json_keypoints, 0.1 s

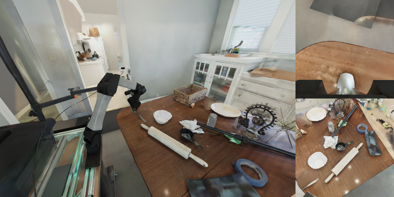R 308 304 28, -22 46 -86, 91 41 -2, 27. Camera 184 -478 555, 27 84 -47, 95 -32 -3
{"arm": {"points": [334.7, 248.9, 130.8, 286.6, 294.3, 27.9, 329.8, 313.7, 27.1]}}

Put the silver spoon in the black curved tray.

{"arm": {"points": [338.7, 230.9, 151.8, 286.4, 287.1, 56.5, 329.9, 309.1, 58.1]}}
